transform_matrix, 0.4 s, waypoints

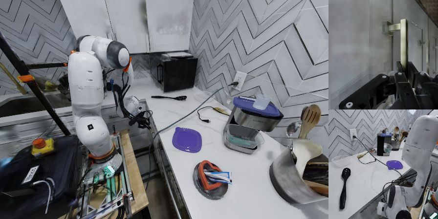R 323 183 -153, 50 -41 -76, -80 11 -59, 12. Camera 157 -478 515, 35 74 -57, 90 -44 -2
matrix: -0.329 -0.802 0.498 0.323 -0.903 0.113 -0.414 0.183 0.276 -0.586 -0.762 -0.153; gripper: 0.012

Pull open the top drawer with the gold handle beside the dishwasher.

matrix: -0.326 -0.801 0.502 0.229 -0.905 0.110 -0.412 0.196 0.275 -0.589 -0.760 -0.153; gripper: 0.000
